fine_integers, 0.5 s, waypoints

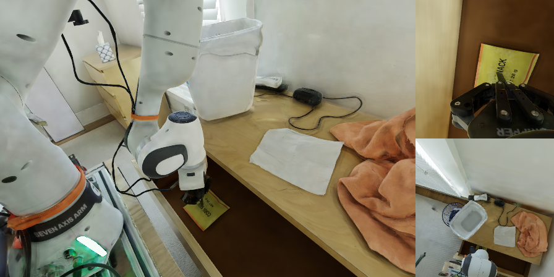R 276 14 -169, -6 1 -100, 98 18 -5, 0. Camera 120 -385 423, 40 68 -61, 79 -60 -15
27631,1377,-16851,-19797,-23747,457,45

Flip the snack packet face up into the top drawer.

28338,1181,-19832,-19956,-23824,463,54
